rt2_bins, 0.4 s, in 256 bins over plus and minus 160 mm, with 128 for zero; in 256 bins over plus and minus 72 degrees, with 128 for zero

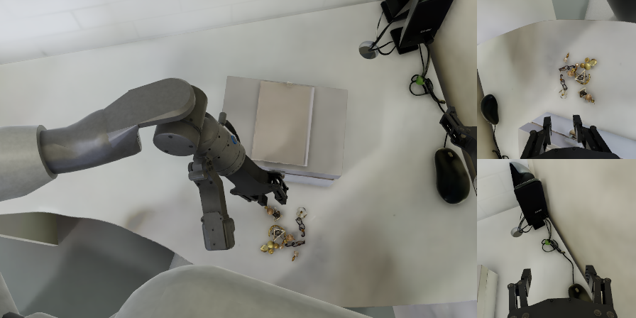R 474 -234 226, 82 10 -57, 12 -99 -1, 72. L 270 25 126, -10 -57 -81, -26 80 -54, 30. Camera 126 37 917, 23 8 -97, 32 -95 0

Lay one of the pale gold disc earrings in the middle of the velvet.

0 128 128 128 128 128 128 0 112 123 113 144 124 83 153
